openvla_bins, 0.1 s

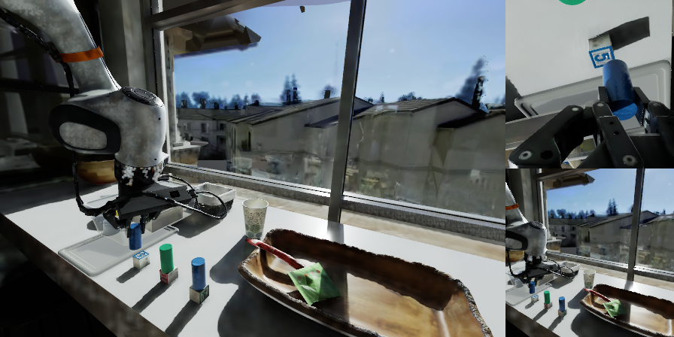R -298 156 558, -29 83 47, -75 11 -66, 30. Camera 389, 2 -98 -22

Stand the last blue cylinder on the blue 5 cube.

128 130 128 128 128 128 0
